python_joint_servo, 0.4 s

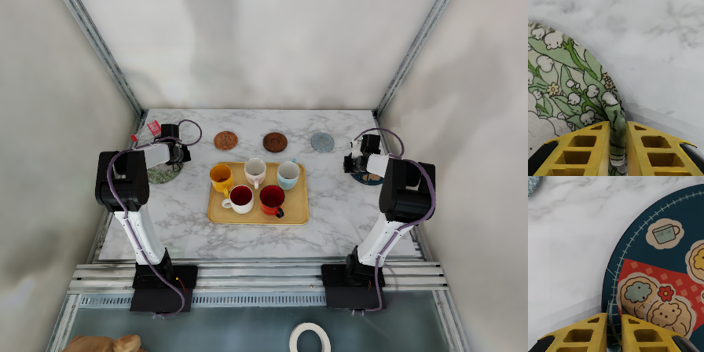R joints -10 108 59 -10 -4 -7, 426 -377 17, 51 -4 -86, -6 -100 1, 9. L joints 2 116 70 -13 -8 -10, 472 339 15, 50 15 -86, 25 -97 -2, 9. Camera -109 -6 852, 50 -1 -86, -1 -100 1
right.servo_j([-0.170, 1.883, 1.032, -0.179, -0.067, -0.121])
right.gripper.move(0.009)
left.servo_j([0.041, 2.025, 1.225, -0.231, -0.146, -0.171])
left.gripper.move(0.009)

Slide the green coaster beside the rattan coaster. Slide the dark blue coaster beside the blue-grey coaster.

right.servo_j([-0.153, 2.103, 1.409, -0.336, -0.101, -0.173])
right.gripper.move(0.000)
left.servo_j([-0.047, 2.191, 1.531, -0.376, -0.104, -0.143])
left.gripper.move(0.001)
